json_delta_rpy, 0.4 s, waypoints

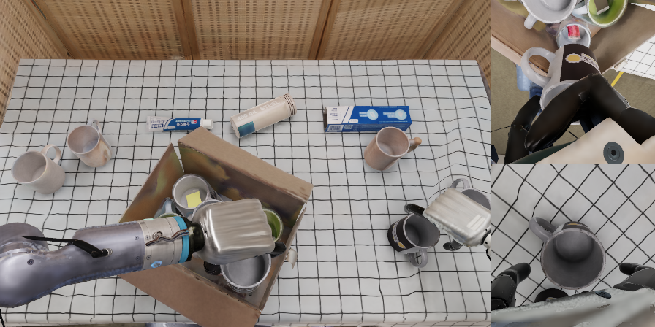R 374 -405 125, -6 6 -100, 74 67 0, 91, tips -4 76 137, -10 152 142, -22 76 95, -35 84 77, -53 81 72. L 280 -12 301, -31 -9 -95, 29 -96 -1, 78, tips -2 76 133, 10 145 140, 20 79 90, 36 82 80, 49 81 62. Camera 220 -11 864, 37 0 -93, 2 -100 1

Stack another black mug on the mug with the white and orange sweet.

{"right": {"position": {"x": -0.3, "y": -0.9, "z": -30.5}, "rotation": {"roll": 0.0, "pitch": 0.1, "yaw": 0.0}, "grip": 0.98, "thumb": {"thumb_x": 0.0, "thumb_y": 0.2, "thumb_z": -0.1}, "index": {"index_x": -0.1, "index_y": -0.5, "index_z": 0.1}}, "left": {"position": {"x": 2.6, "y": 0.6, "z": -46.1}, "rotation": {"roll": -0.1, "pitch": -0.2, "yaw": 0.1}, "grip": 0.35, "thumb": {"thumb_x": 0.0, "thumb_y": -0.1, "thumb_z": 0.0}, "index": {"index_x": 0.0, "index_y": -0.1, "index_z": 0.0}, "middle": {"middle_x": 0.0, "middle_y": 0.0, "middle_z": -0.1}}}
